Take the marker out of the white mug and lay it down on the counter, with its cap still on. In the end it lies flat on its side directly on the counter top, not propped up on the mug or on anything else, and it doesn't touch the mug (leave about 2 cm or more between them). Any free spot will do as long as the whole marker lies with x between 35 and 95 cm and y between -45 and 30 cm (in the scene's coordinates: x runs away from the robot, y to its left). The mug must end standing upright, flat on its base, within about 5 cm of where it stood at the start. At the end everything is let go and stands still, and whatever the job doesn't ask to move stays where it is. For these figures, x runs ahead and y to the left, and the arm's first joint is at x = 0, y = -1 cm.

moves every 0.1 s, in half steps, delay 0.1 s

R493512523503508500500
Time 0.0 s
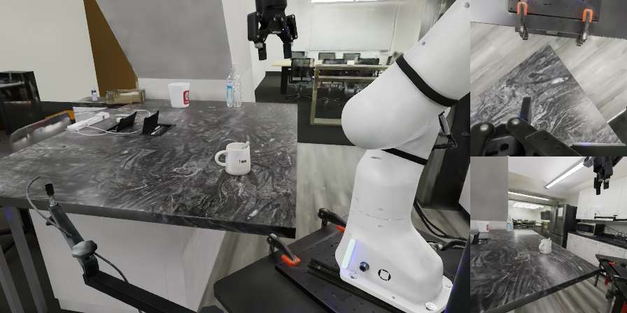C522 R526521450511598484424498435089e590457367

R487526547506516498500
R483538571510524497500
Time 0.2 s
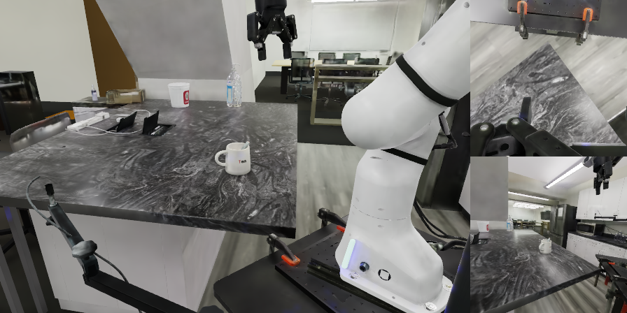C522 R525521451511598485423498436089e589457367

R481548585511530494500
R482552592511532494500
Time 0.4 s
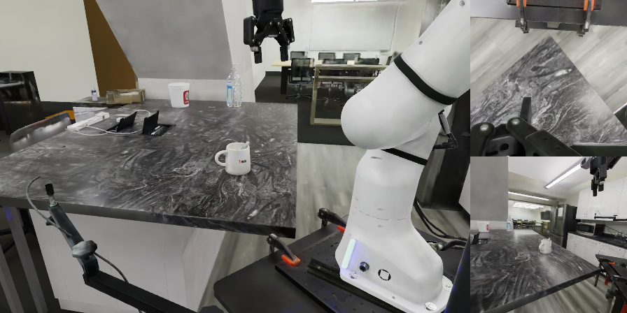C522 R523525457510599486419500441089e587456370

R489536568508524494500
R489534568509526492494
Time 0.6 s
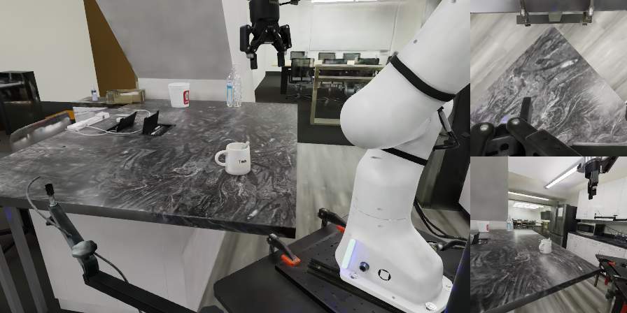C522 R521529462509599487415501447089e584455373

R485530574512528493494
R481534585515532493500
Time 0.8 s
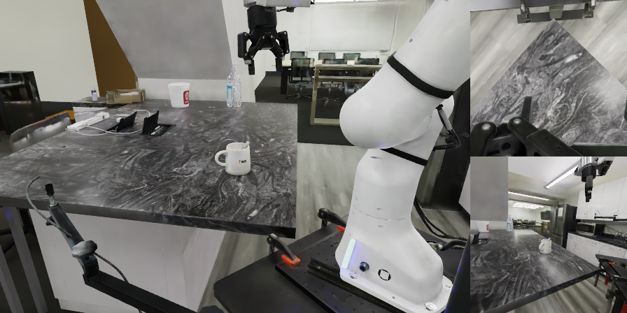C522 R521532466509599489412503453082e582454376

R486524565511524494500
R487528570511526494496
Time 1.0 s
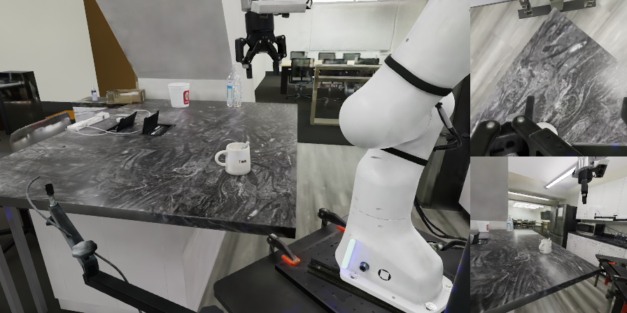C522 R519535472509599491409505459083e580454379

R485530577512530493500
R483534584514532491500
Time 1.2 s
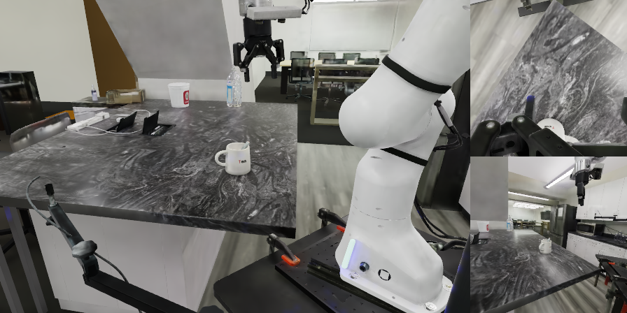C522 R518537476509599492407506465078e577453382

R481540588514534491494
R479544592514536491494
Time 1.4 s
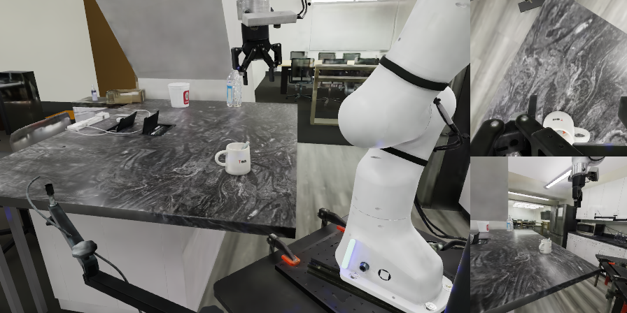C522 R517540481510599495404508473077e575453385

R481540585514534491500
R481542588514536491494
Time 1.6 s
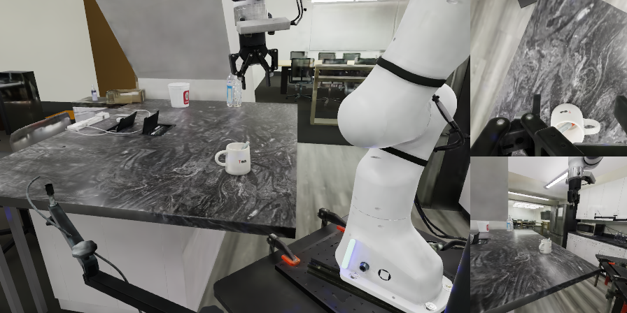C522 R516544487511599497402510481072e572453390

R481544588515538493494
R482538579515534493500
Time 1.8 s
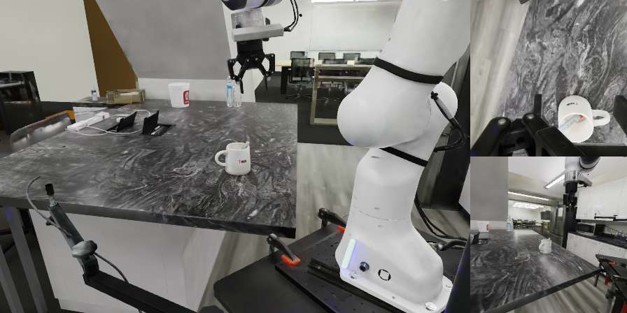C522 R514548493512599499401512491066e569453394

R483540581515536493494
R483542584515540493494
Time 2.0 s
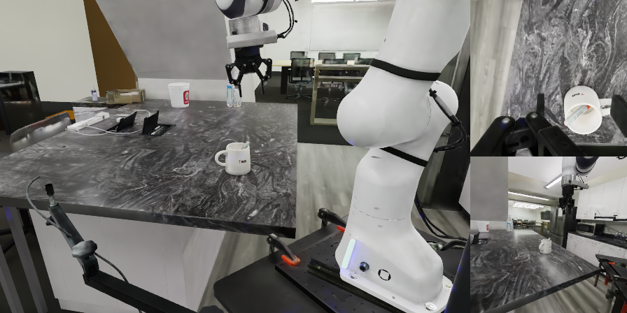C522 R513551498513599501401513499064e567454398

R485534571512534493500
R484540575514536491495
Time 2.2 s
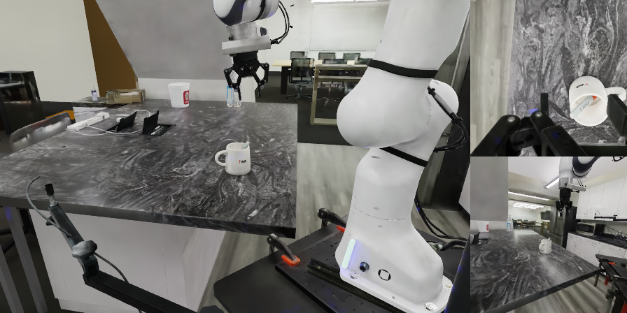C522 R512555502514599503401514509059e564455402

R483546581517540492495
R486536565513532494500
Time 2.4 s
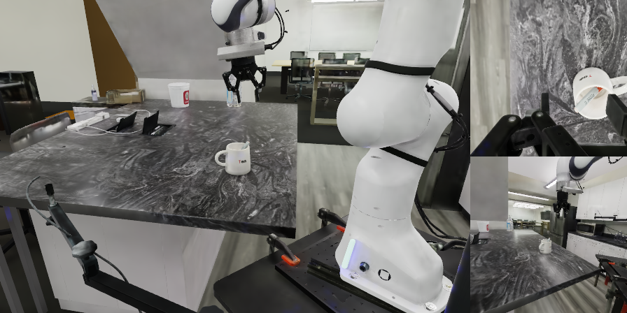C522 R511558507516599505403515519054e562456407

R486540568513536494494
R487544573516540495494
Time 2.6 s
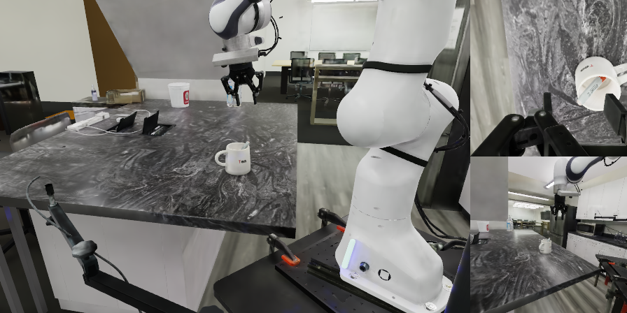C522 R510561511518598506405515527053e560457410

R487548580519546492492
R487556583519550492500
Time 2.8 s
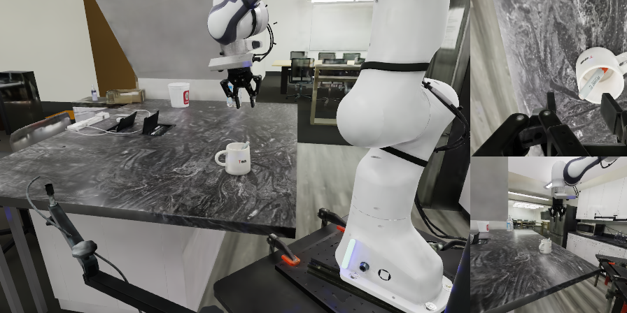C522 R509565515520598509409515538047e557459414

R487558580519552492494
R489558578522552492500
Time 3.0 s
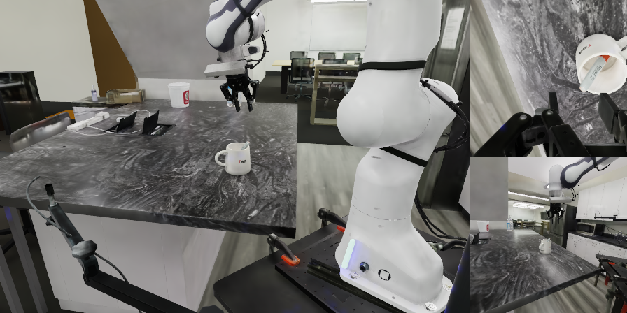C522 R509569520522597510414515550044e555462419

R490556573522552492500
R490554567522550492500
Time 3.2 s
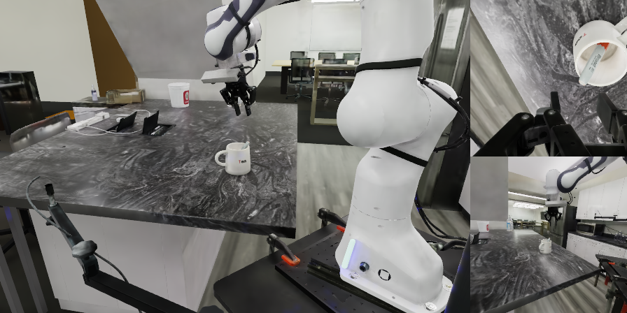C522 R508574525525596512422513561041e552464423

R491552562521550491500
R493548558521550491500
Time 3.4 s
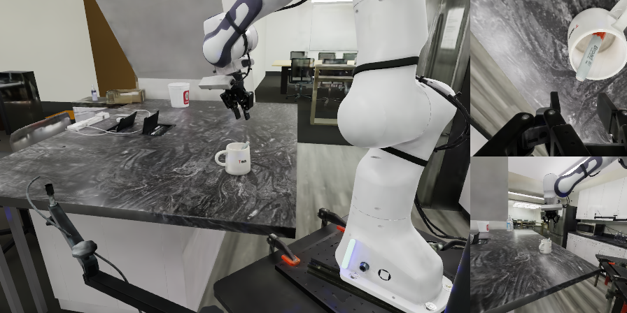C522 R508578528528595513430511571041e549467427

R494534546517536492500
R497530538515534493500
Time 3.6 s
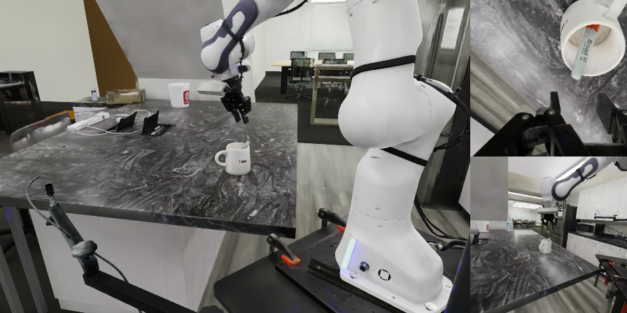C522 R507582531531594513439509579041e546470430

R501524533515532493500
R504520530514530491500
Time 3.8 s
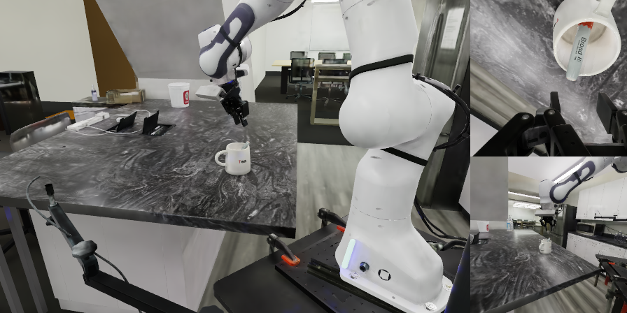C522 R507584533532594514445507583041e544472432

R502514524509524492500
R504512520509520492500
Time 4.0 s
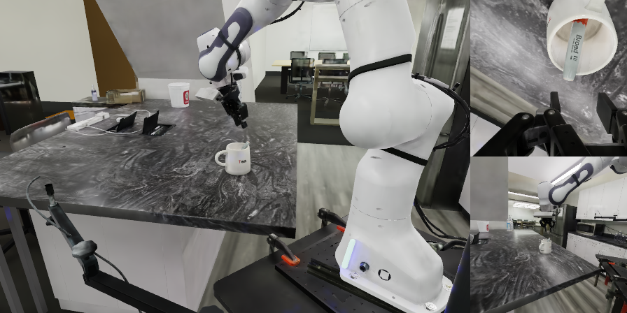C522 R507586535534593514450505587041e543474433

R504512517509520492500
R505512516509520492500
